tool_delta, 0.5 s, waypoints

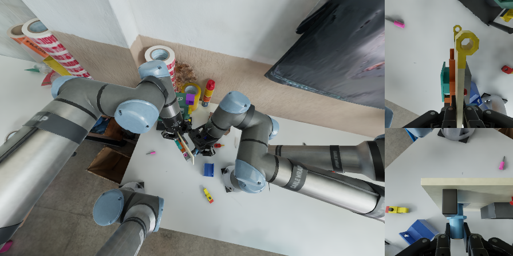R 65 550 108, -27 92 -29, -54 11 84, 21. L -18 511 156, 22 92 -31, 84 -2 54, 8. Camera 762, 7 92 38, 100 -7 0

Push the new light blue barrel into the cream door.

R508500504500501500479 L500500500500500500492
